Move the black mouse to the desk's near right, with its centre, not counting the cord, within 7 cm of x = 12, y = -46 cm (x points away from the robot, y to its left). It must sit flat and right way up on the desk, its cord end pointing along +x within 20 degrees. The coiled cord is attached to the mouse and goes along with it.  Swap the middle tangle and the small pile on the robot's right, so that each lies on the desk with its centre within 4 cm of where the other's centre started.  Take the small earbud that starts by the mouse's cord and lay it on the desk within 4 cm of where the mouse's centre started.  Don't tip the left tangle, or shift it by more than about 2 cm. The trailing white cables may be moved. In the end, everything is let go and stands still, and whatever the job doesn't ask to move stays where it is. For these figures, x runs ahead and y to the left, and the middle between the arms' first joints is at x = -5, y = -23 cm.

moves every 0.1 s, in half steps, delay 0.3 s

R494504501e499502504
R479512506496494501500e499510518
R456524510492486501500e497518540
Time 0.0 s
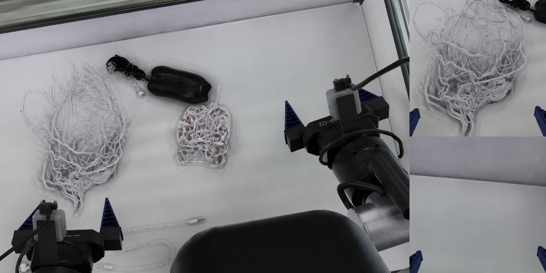C580 R540748312472555578594501534103e576708196 L440754268499559581600498503103e445690149

R436532517488482500500e494524560
R416538518484476499500e490528578
R401536519484468497500e486528591
R393532518483464495500e482522602
R392528513481460491500e476516614
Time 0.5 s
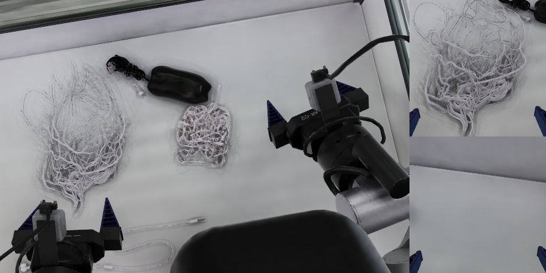C580 R530754315464561571590503543103e575712205 L440754268499559581600498503103e445690149

R393520510484458487500e471506619
R401512507484456485500e466494622
R414502505485456481500e462484621
R432492506488458476500e459474617
R445484502490460474500e459464608
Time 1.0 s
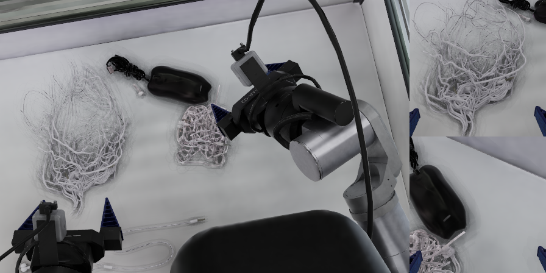C580 R504761318450574545571506570103e569715232 L440754268499559581600498503103e445690149

R459480503490464474500e459458596
R475476506492468474500e461454584
R484474507494472477500e465456569
R491474505495478481500e471462552
R497480504498486486500e479470537
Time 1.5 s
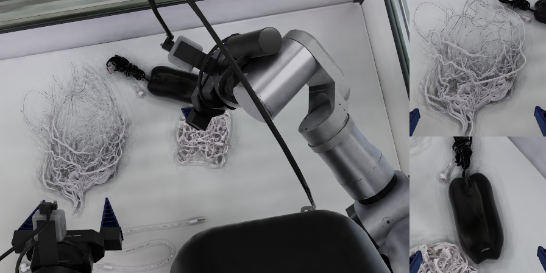C580 R489758318456588519543502590103e560708259 L440754268499559581600498503103e445690149

R498488502499492492500e488482520
Re494492509
hold
hold
hold
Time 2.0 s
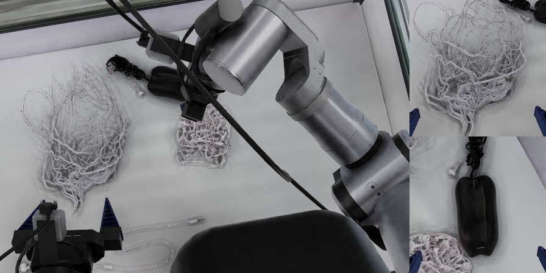C580 R487753320465593511530500595103e554700270 L440754268499559581600498503103e445690149

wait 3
R489528502500498500469
R479556504500496500469
R480554500498496500481
R482554501e498488514
R475560504500498500500e495484517
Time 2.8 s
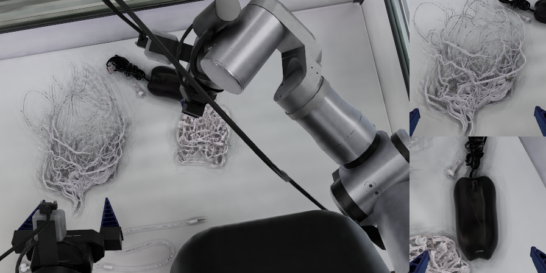C580 R486756320465593511528499596083e553700270 L440754268499559581600498503103e445690149

R487554504
R489534502
R487522502
R491514503
R496508501e507488516
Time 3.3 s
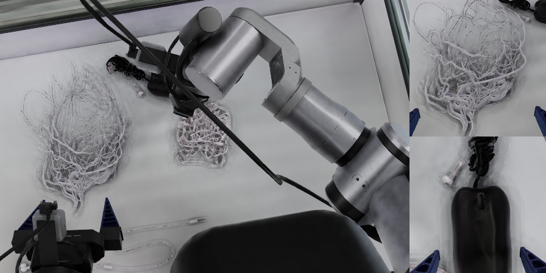C580 R482770320465593509526500596073e551698271 L440754268499559581600498503103e445690149

R498502502502498500460e510488514
R503502505502498498460
R498500500500500500460
R498500500500500500460
R498500500500500500460
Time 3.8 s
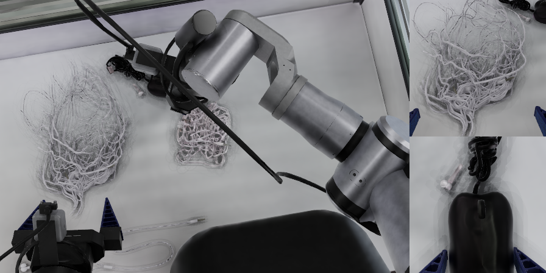C580 R480773321465593509526500597058e550697273 L440754268499559581600498503103e445690149

R498500500500500500460
R498460500
R500422500
R497400491
R500406476
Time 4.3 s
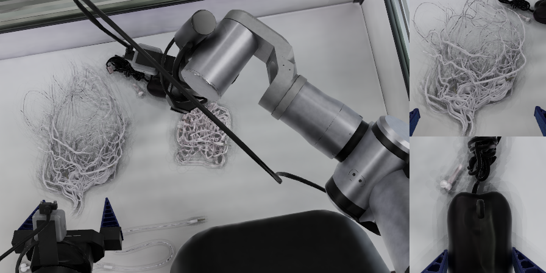C580 R481772320466594509526500597056e551697273 L440754268499559581600498503103e445690149

R499444482e524486514
R499480496e514490511
R502498502
hold
hold
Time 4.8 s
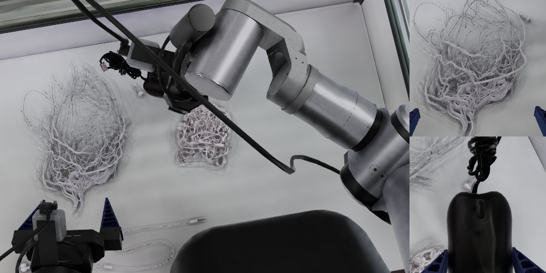C580 R481754317466593509526500597056e555694276 L440754268499559581600498503103e445690149

R498500498500500502490e503504496
R502502490499506504490e507516485
R509506481499512508490e514534468
R517506473496518510490e520546453
R529506473496528511490e525554437
R545504475498536514490e528558422
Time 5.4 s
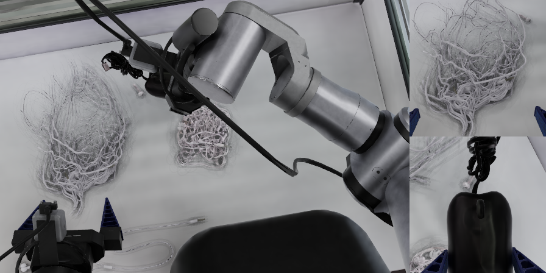C580 R481754316464593510529500596056e557696274 L440754268499559581600498503103e445690149

R567504479498544514490e531558406
R590502483498552510490e530552398
R615502484499560506490e527544391
R635502481500564502490e526534387
R651500474498566500490e522524386
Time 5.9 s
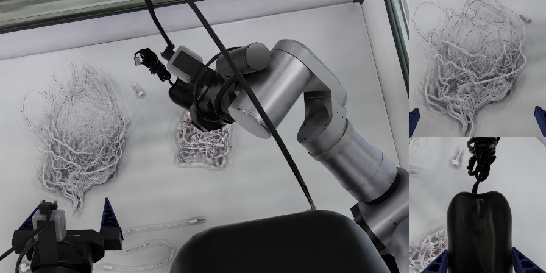C580 R494756310461590521557506582056e563709255 L440754268499559581600498503103e445690149

R656498467499562496490e519514394
R649496459499558492490e515506403
R629494458500550490490e510500421
R598492462499536492490e506496440
R559494476501522496490e505496462
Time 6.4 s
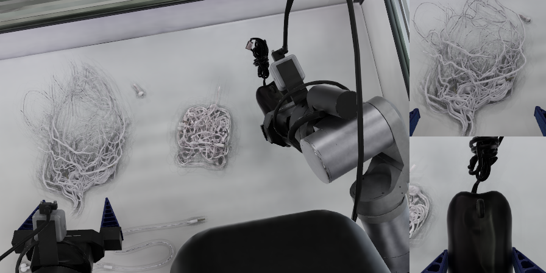C580 R530756304479590538592505539056e568716229 L440754268499559581600498503103e445690149

R524498490500510498490e501498482
R507500497
hold
hold
hold
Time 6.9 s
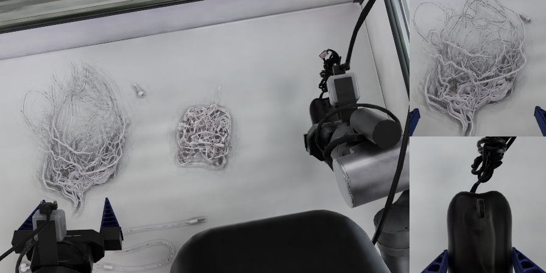C580 R548755298493591542599500517056e570716218 L440754268499559581600498503103e445690149

hold
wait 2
R503508482
R506518467498500500490
R509532437494498499490e548480446
R513540417492498499490e563468430
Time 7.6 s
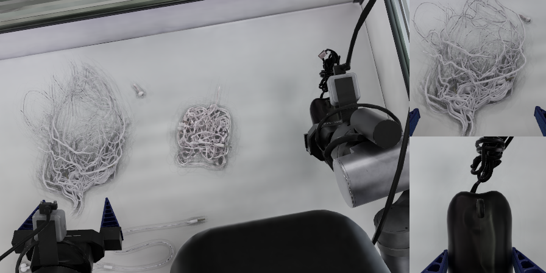C580 R548755298493591542599500517056e570716218 L440754268499559581600498503103e445690149

R516546411490498498490
R512546419492498499490
R509544449e536470458
R503544474e535480488
R502536490
